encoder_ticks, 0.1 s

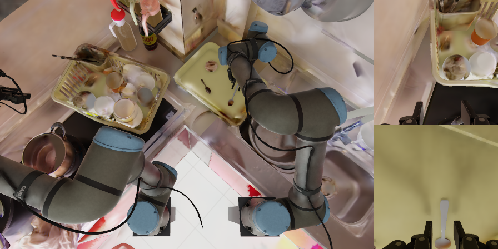R joints -79 -132 -77 -87 108 30, 602 -169 29, -46 20 -86, -40 -92 0, 28. L joints -21 -98 -79 -92 66 90, 425 658 375, 39 -16 -91, -38 -93 0, 49. Camera 32 32 1218, 30 4 -95, 0 -100 -4
1145,548,1170,1054,3273,2390,28,1804,931,1148,998,2804,3078,49

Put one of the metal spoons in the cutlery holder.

1144,546,1169,1054,3273,2389,28,1804,931,1148,998,2804,3078,49
